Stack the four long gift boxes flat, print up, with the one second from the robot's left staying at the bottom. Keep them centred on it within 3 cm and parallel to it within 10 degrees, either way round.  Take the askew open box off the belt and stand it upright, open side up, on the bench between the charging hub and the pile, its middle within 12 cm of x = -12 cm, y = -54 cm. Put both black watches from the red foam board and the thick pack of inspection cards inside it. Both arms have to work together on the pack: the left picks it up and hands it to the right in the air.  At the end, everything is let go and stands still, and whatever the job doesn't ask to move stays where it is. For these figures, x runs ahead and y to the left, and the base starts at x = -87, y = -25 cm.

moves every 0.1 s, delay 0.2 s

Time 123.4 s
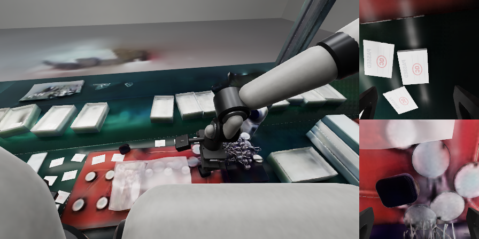C546 R520611305497600501492499600088e576499290 L393619271499600499498499400073e422505219

R499502495e495501503
hold
hold
hold
hold
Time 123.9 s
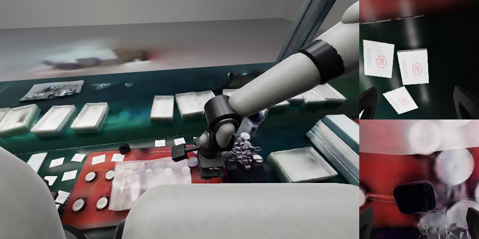C546 R520612303499600500490500599088e573500292 L393619271499600499498499400073e422505219

hold
hold
hold
R501502499500500500473
R501503499500501500473
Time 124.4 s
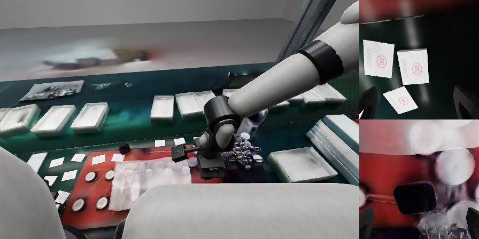C546 R520612303499600501490499599083e573501292 L393619271499600499498499400073e422505219

R500504499500501500484
R499504500
R500505500
R500505500500502500500
R500504501
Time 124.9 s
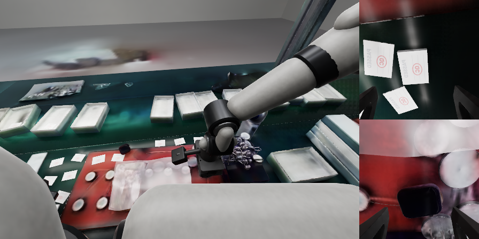C546 R520615301499600500490500600060e572502294 L393619271499600499498499400073e422505219

R500504501
R500504502
R500505502500502500500
R500505501
R500505501
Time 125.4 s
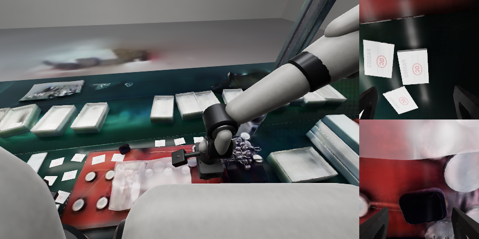C546 R520617300500600500492500600060e572504295 L393619271499600499498499400073e422505219

R500504501
R499503502501502501500
R500503502
R500504502
R500504503
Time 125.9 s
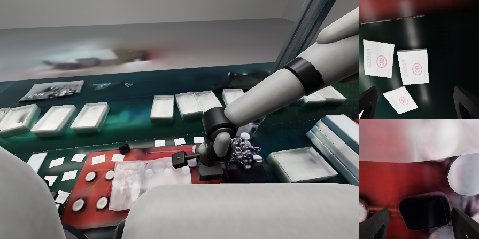C546 R521619300500600501494499600060e571506296 L393619271499600499498499400073e422505219

R498503503e495499501
R498503503e495498501
R498502503
R500500500500500500500
hold
